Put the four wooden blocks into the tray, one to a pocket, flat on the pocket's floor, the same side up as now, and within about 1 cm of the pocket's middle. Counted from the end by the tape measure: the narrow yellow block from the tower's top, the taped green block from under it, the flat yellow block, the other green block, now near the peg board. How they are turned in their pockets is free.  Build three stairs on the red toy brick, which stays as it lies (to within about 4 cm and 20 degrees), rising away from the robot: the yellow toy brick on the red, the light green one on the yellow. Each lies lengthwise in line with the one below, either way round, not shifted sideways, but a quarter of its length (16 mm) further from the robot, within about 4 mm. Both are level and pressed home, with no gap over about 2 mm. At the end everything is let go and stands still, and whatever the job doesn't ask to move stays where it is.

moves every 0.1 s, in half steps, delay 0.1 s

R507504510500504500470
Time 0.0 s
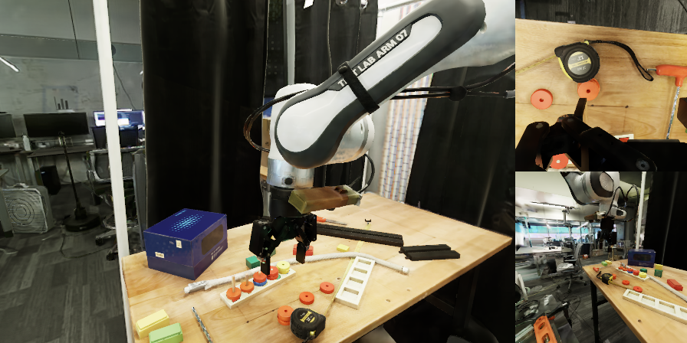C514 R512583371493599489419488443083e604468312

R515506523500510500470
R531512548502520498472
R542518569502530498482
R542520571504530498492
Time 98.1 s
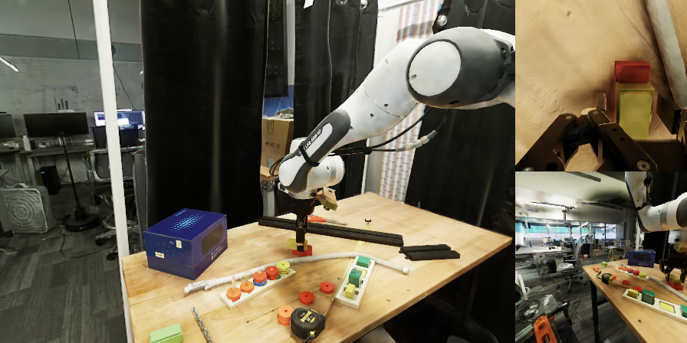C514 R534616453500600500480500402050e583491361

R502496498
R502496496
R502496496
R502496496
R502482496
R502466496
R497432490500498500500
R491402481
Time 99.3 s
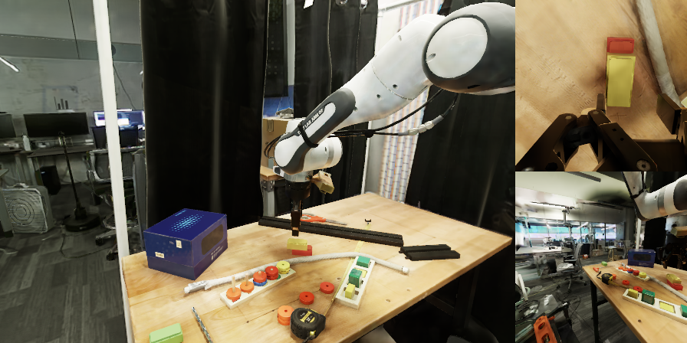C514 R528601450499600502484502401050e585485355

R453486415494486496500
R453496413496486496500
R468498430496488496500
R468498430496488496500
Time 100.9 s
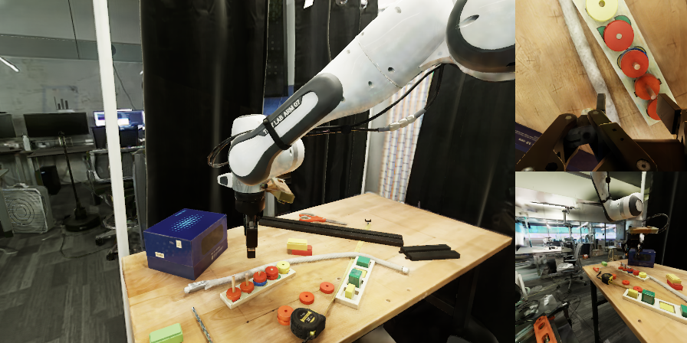C514 R492597412499600500511500401050e578481343

R460496439500488498500
R452496433500486498500
R463498446500490498500
R457498445498488498500
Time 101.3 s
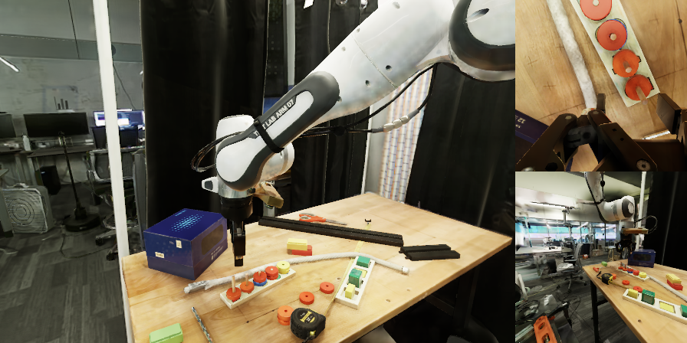C514 R486597404499600500517500401050e576481342

R455498447498488498500
R445498441498486498500
R455500453498488498500
R451502451498488496500
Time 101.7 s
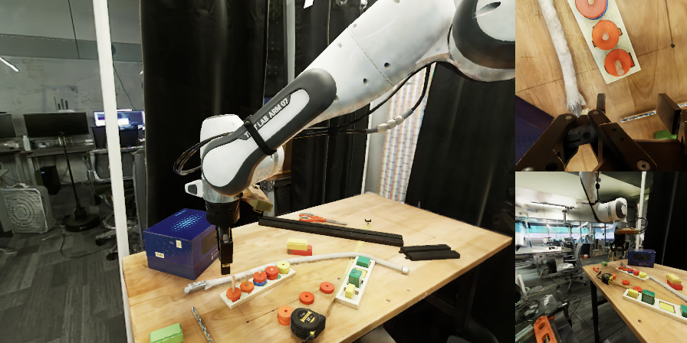C514 R477596394498600501524501403050e574482339

R447504449498488496500
R439506440498486496500
R453506451496488496500
R451510451496488494500
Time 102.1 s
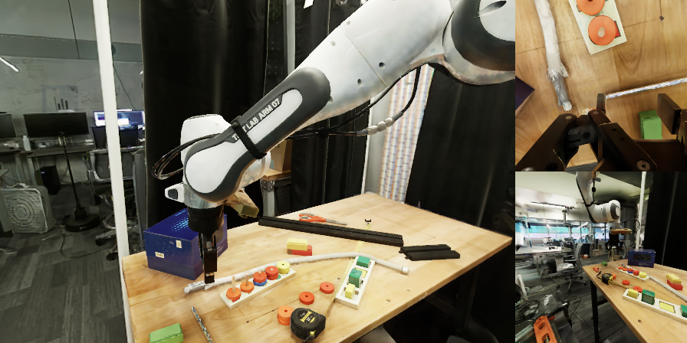C514 R470596387498600501529502404050e571483338

R449514451496488494500
R443516447496488494500
R437530440496486494500
R441540444498486494500
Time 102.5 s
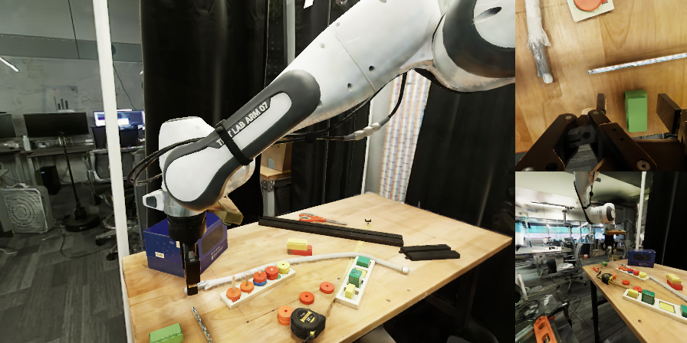C514 R462597378498600501535502406050e567485338

R452540457498490496500
R464546470498492496500
R471546482498494496500
R477544491
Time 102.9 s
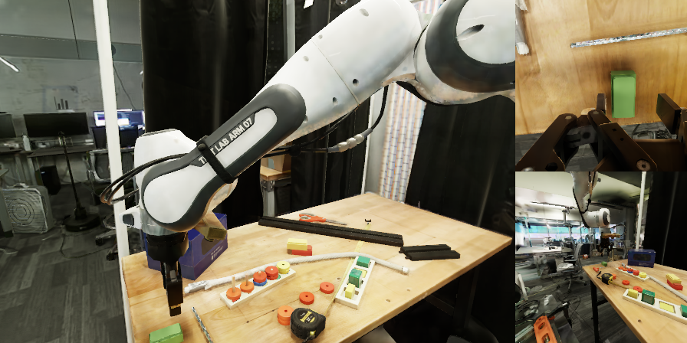C514 R456602370500600501541501409050e562489338

R478538495
R482534497
R484530499
R486528499
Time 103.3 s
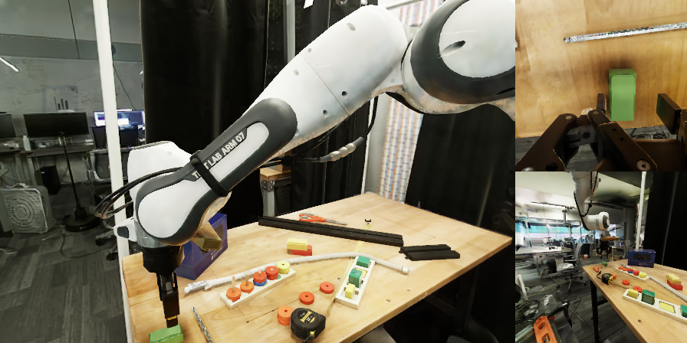C514 R455607369501600500541500409050e559491339

R486528501
R486526501
R488526501
R488526503
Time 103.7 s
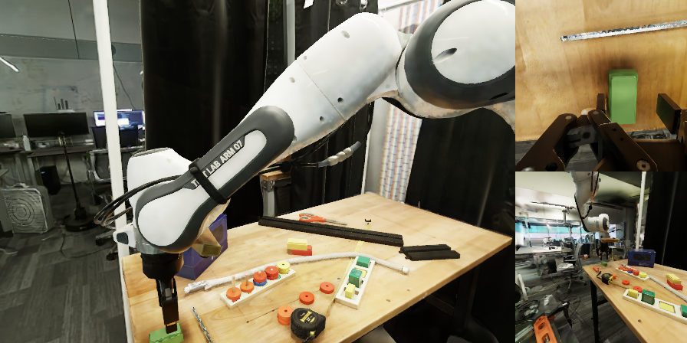C514 R454609369501600500542500409050e558492339

R490520503
R490516503
R490512503
R490508503
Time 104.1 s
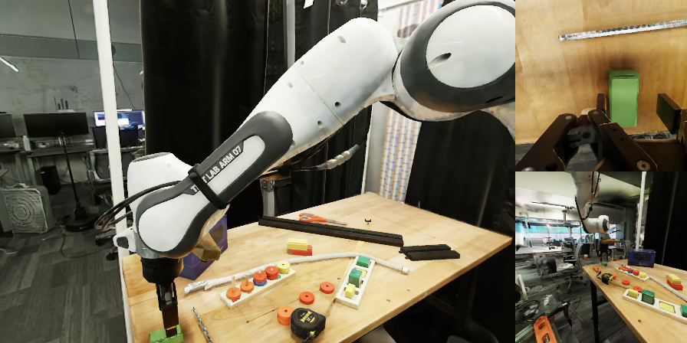C514 R454611369501600500542500409050e558493340

R490508503
R492508504
R492508504
R496508504
R498504504
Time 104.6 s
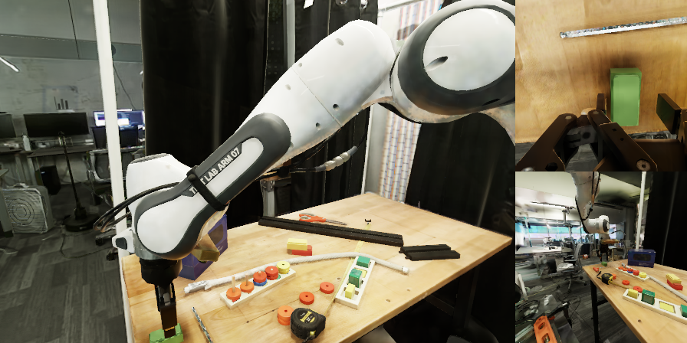C514 R453612369500600500542500409050e557494340

hold
hold
hold
hold
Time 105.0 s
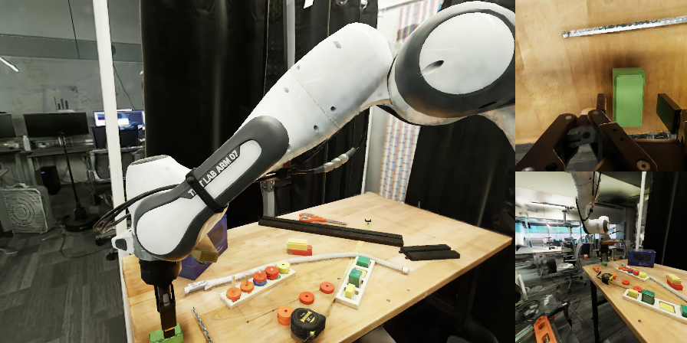C514 R453612369500600500542500409050e557495340

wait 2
R502510498500498500500
R502522498
R502532498
R502540498
R502538498
R502532498
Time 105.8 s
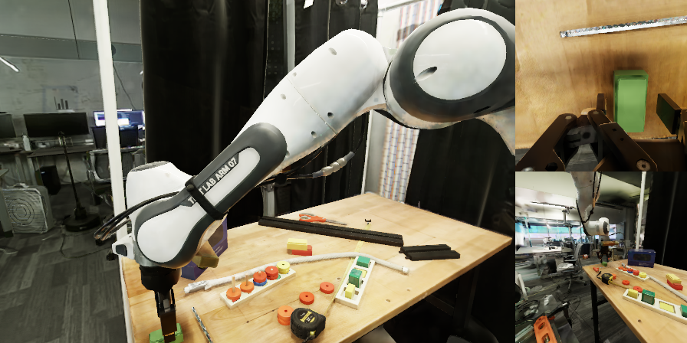C514 R452617369500600500542500409050e555496341

R502520498
R502512500
R502506500
hold
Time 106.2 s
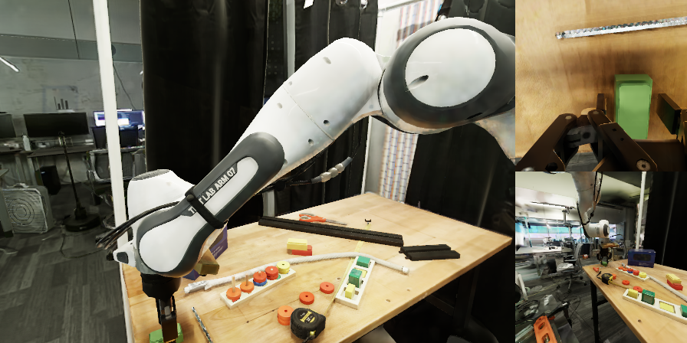C514 R453619369501600500542500409050e554497341

hold
hold
R502504498500498500460
R502504498500498500460
R502502498498500500460
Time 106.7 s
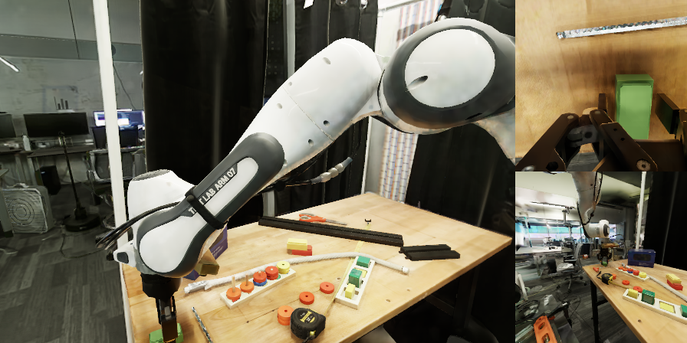C514 R452619370500600500542500409042e554498341

R502502498498500500463
R502500498498500500469
R502500498498500500469
R502500498498500500469
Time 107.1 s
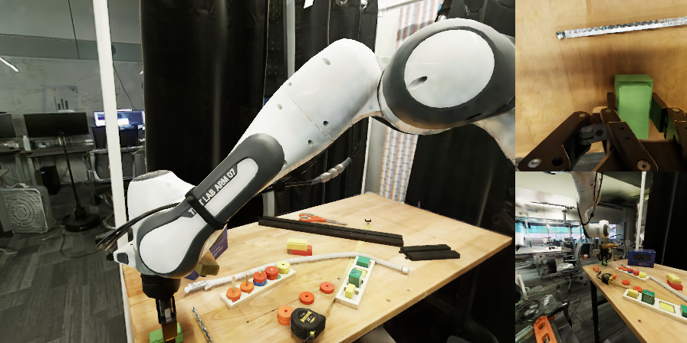C514 R452620369500600500542500409032e554497341

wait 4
R502486498
R502470498
R504432500
R508392504
R525364520500502500490
R542350533500506498490
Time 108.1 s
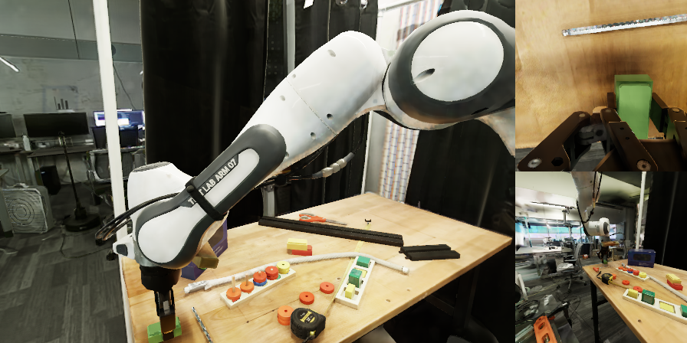C514 R452613370499600500541501409032e556495341

R561382548498508496490
R577420557498510496490
R583456559496512496490
R587480559496512496490
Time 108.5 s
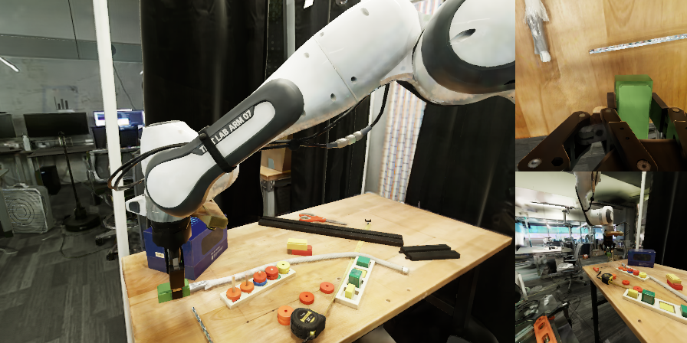C514 R458597379498600501536501407032e564488339

R585488559498512496490
R583490559498512496490
R562486540500508498490
R558484542500510500490
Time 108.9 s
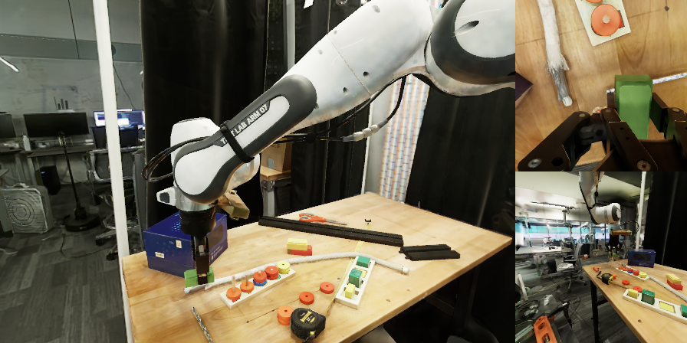C514 R470598391501600500528500404032e569485341

R559484546500510502490
R567486556500512502490
R553486545500508502490
R555486547502508502490
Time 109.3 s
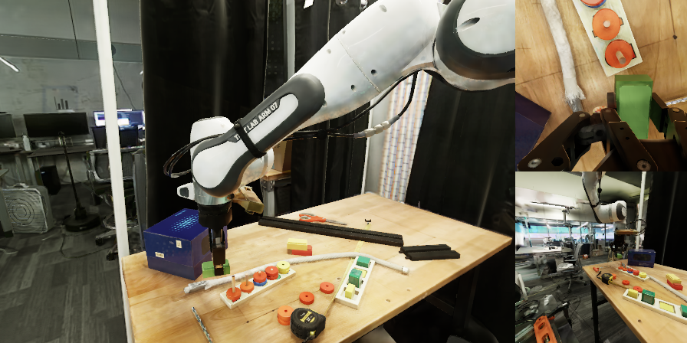C514 R477598398501600499522499402032e572484342

R555486549502510502490
R563486556502512502490
R551486545500508502490
R553486547500508502490
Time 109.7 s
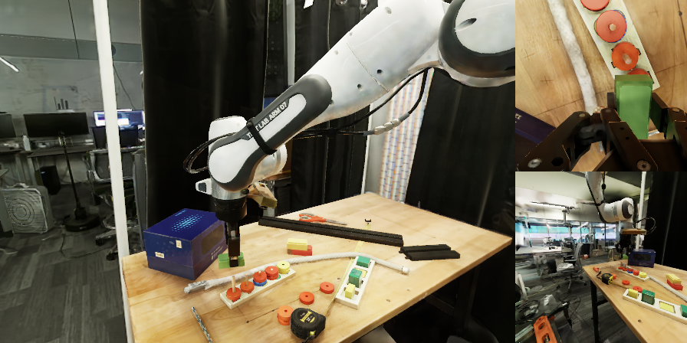C514 R487598407501600499515499401032e575483344

R555486551502510502490
R561488558502512502490
R549486545502508502490
R549486545500510504490
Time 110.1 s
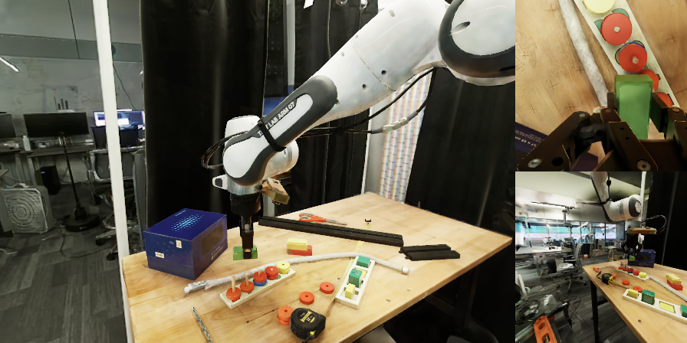C514 R495598416501600500508499400032e577483345

R553486549500510504490
R561486558502512502490
R549486547502508502490
R549488547502508502490
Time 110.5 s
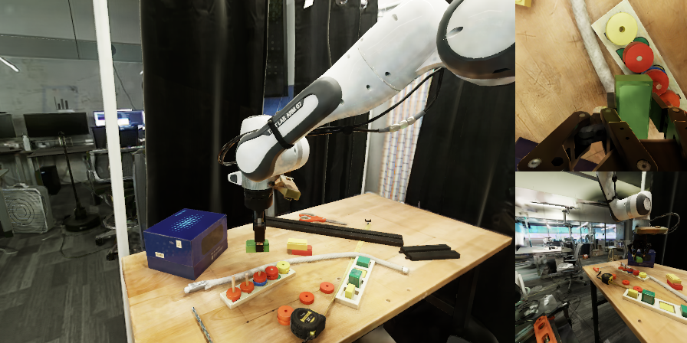C514 R503598425501600500501499400032e579483347

R549488551500510502490
R555488559500512502490
R543488549500508502490
R543490555500508504490
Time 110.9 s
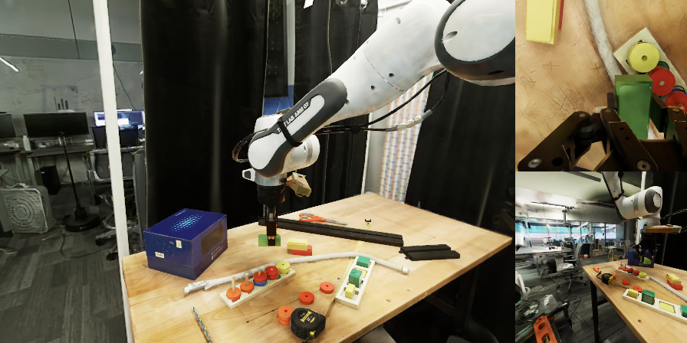C514 R511599431501600500495500400032e581483349

R543492559500510504490
R544492565502510502490
R550500573502512502490
R546506573500512502490
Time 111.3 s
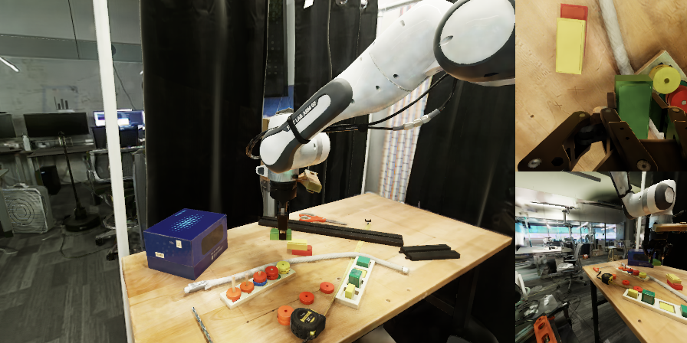C514 R521598440501600500488500401032e583483351

R534510564500508502490
R525516556500506502490
R515518549500504502490
R509516543500504502490
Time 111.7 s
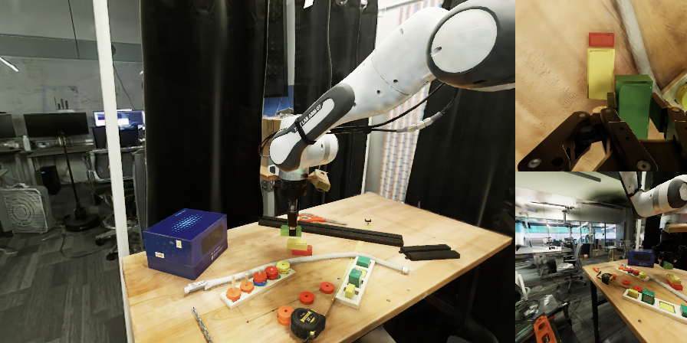C514 R527600447501600500483500401032e584485354

R506512536
R502512530
R498512526
R497512524502500504490
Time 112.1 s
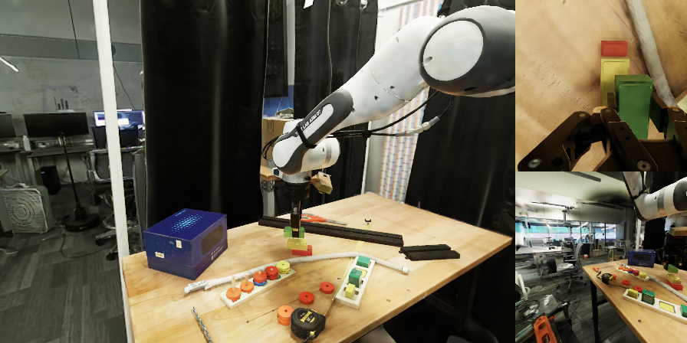C514 R530603450501600499481500402032e584487356

R495512522
R495510520
R495510518
R495510516
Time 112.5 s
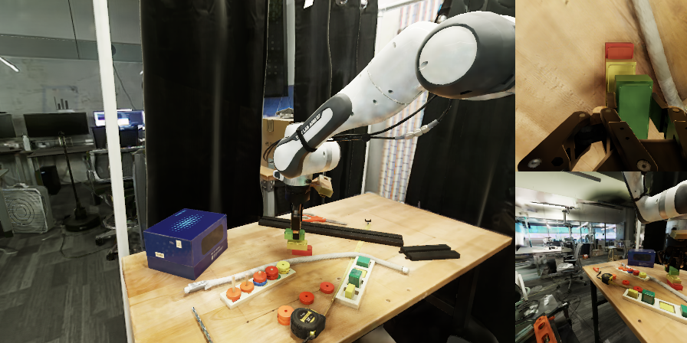C514 R530606451501600500480500402032e584488358

R493506516
R493502514
R493498514
R493496514
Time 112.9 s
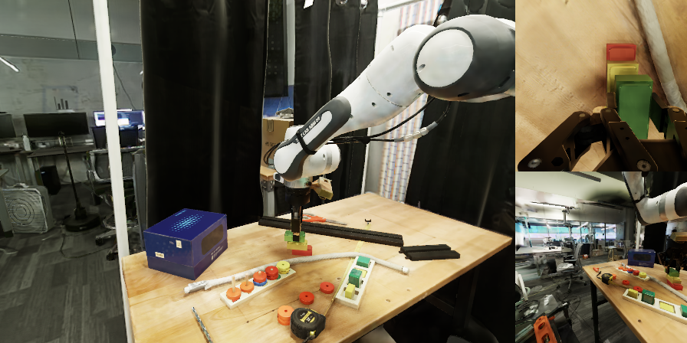C514 R530607451501600500480500402032e583488358

R493496514
R493496514
R495496512
R495498510
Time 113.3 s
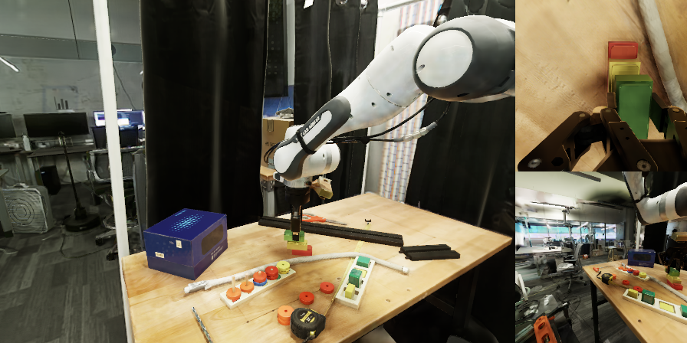C514 R530607452500600500480500402032e583489359

R498500506
hold
hold
hold
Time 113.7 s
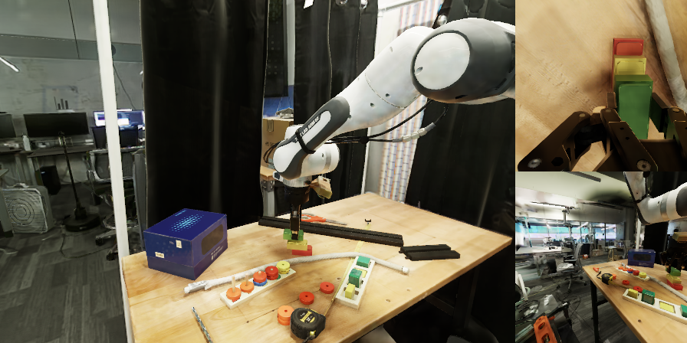C514 R529607453499600500481500402032e583489359

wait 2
R500506498
R498512498
R498514498
R498514498
R498512500
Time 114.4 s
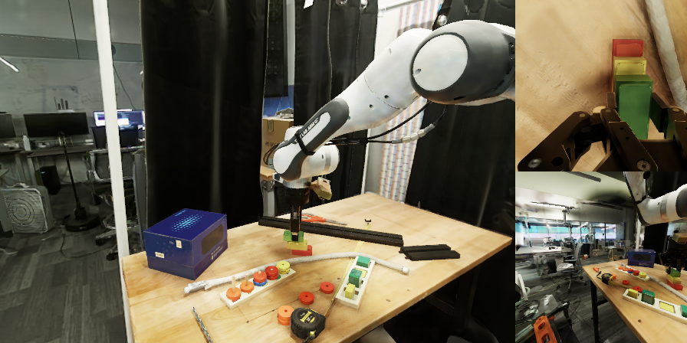C514 R530608453500600500481500402032e583490360

R496508502
R496504502
R496502502
R494504502
R494504502
R494502502
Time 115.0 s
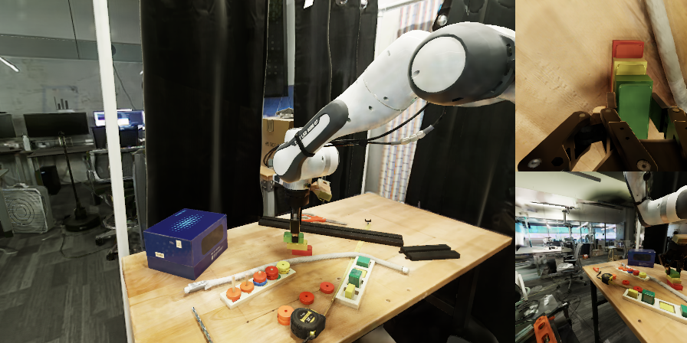C514 R529609453500600500481500402032e583490360

R494502500
R494502500
R494502500
R494502500
R494502500
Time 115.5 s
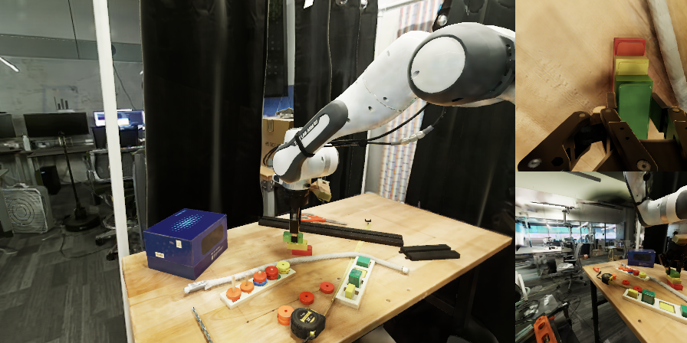C514 R529609453499600500481500402032e583490360

R494504500
R496502500
R498508500
R498514500
R498520500
R498526500
R498530498
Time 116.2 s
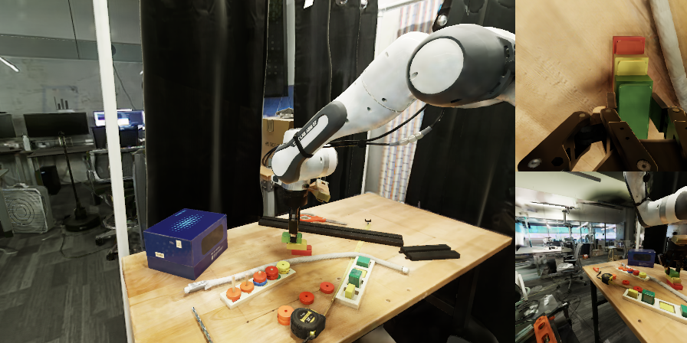C514 R528610454499600500481500402032e582491360

R500532498
R500532498
R500532498
R500532498
R500532498
R500532498
R500532498
R500532498
R500532498
R500532498
R500516498
R500502500
R500502500498504498518
R500502500498504498518
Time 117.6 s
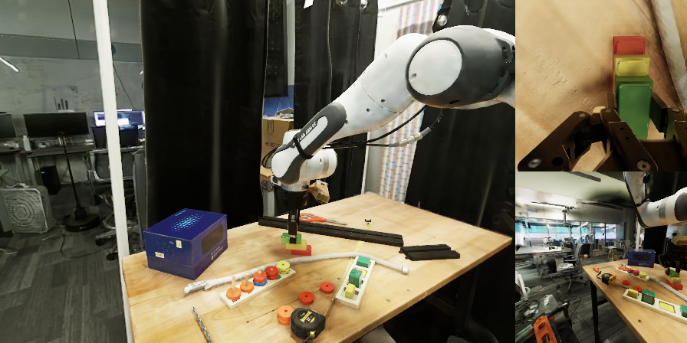C514 R528610454499600500481500402032e582491361

R500502498498504498518
R502502498498504498511
R502496498
R502494500
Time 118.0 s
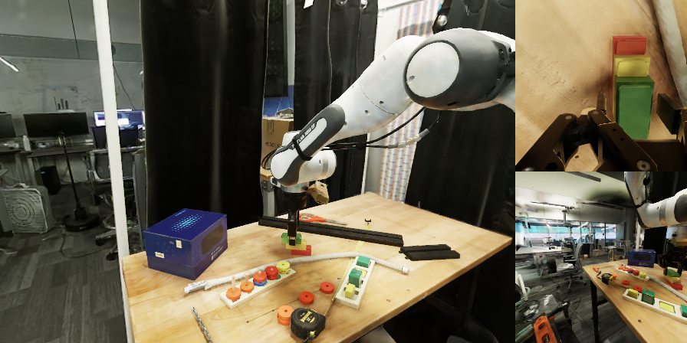C514 R528612454499600500481500402050e582492361

R504494498
R504496496
R506496494
R504496496
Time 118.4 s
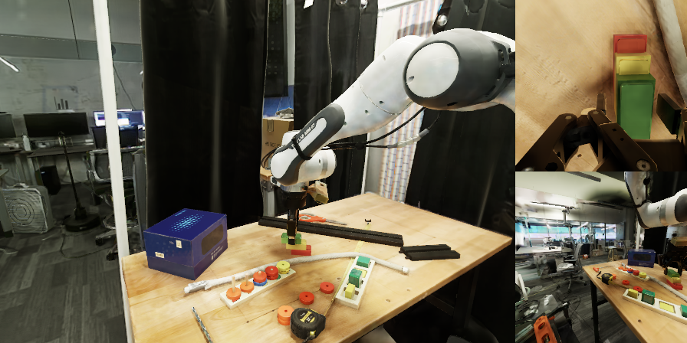C514 R527611454499600500480500402050e582492361

R504496496
R504496498
R504482498
R504466498
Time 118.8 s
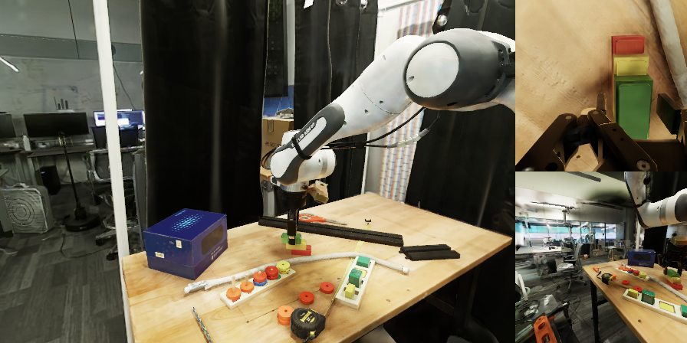C514 R527611454500600499479499402050e582491361

R504438498
R504416498
R504412496
R506418496
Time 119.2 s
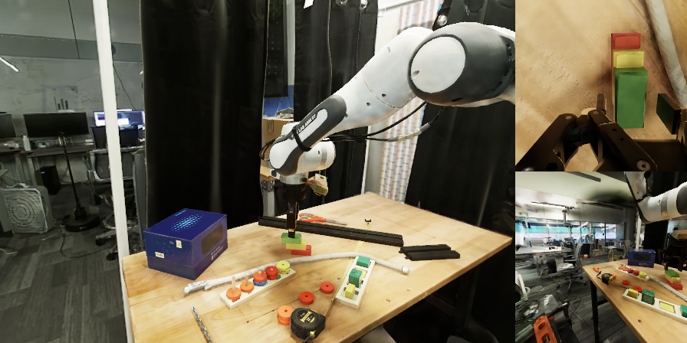C514 R527603454500600499480499402050e583490359

R506440494
R506460494
R506480496
R506492496
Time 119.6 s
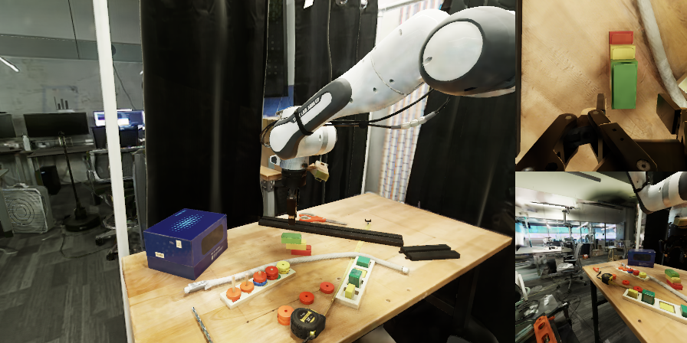C514 R527594454500600499480499402050e584486356

R504496498
R504498498
R504498498
R504498498
R504498498
R504498498
R504498498
R502498498
R502498498
R502500496
R502500496
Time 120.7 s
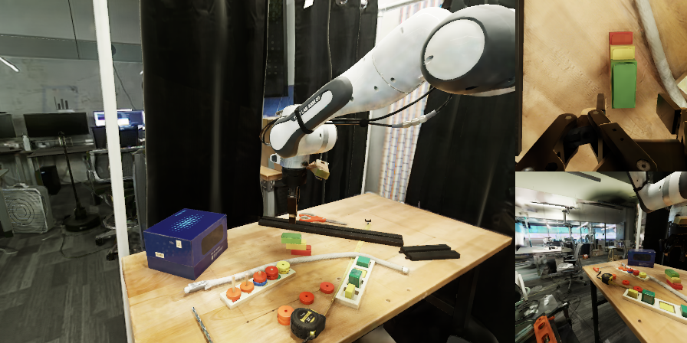C514 R528593454500600500480500402050e584486356

R502502496
R502502498
hold
hold
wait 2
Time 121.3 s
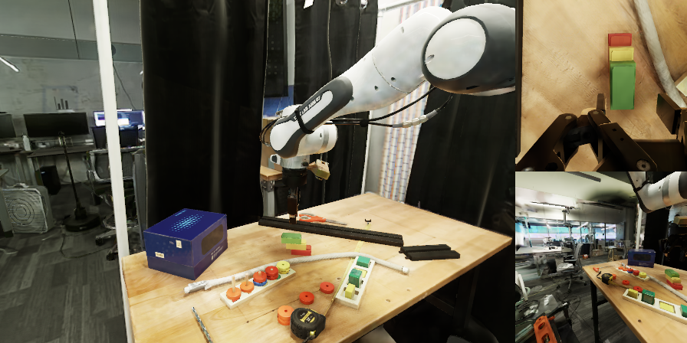C514 R528593454500600499480500402050e584486356

hold
hold
hold
hold
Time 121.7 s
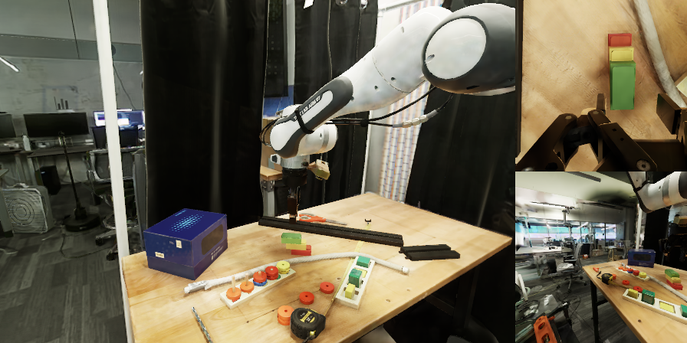C514 R528593454500600499480500402050e584486356

hold
hold
hold
hold
